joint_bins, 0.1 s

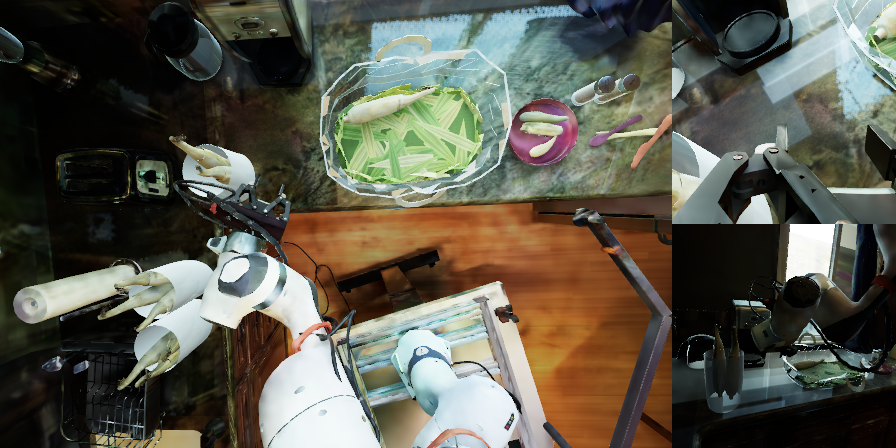R joints 37 17 -5 -122 -83 137 -32, 611 238 382, 72 -36 -60, -61 -73 -30, 58. Camera 490 51 1066, -4 9 -100, -31 -95 -7

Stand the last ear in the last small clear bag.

123 125 125 124 127 138 131 170
